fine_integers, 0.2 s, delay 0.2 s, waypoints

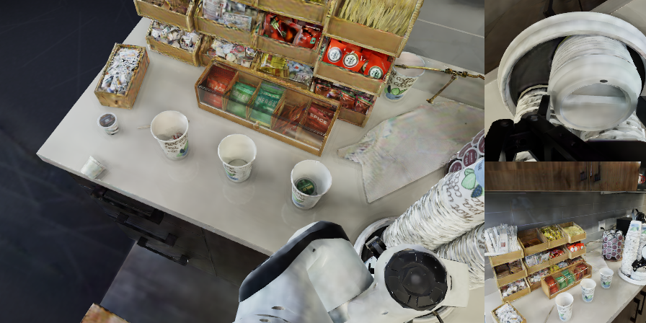R 471 -281 84, 32 -18 -93, 49 87 0, 87. Camera 196 -82 848, 41 22 -88, 46 -89 0
47129,-28063,8403,6976,26821,-1380,8740

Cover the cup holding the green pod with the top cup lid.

47350,-28204,8443,6960,26761,-1407,8379
